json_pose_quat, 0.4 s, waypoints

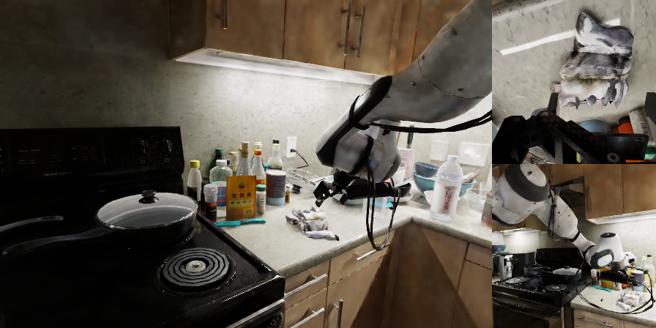R 731 -299 113, 49 -19 -85, 36 93 0, 88. Camera 275 438 409, 75 -63 -20, -63 -77 3
{"arm": {"position": [0.731, -0.299, 0.113], "rotation": [0.270, 0.178, 0.945, -0.051], "gripper": 0.088}}

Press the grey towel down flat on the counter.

{"arm": {"position": [0.700, -0.285, 0.140], "rotation": [0.256, 0.179, 0.949, -0.043], "gripper": 0.087}}
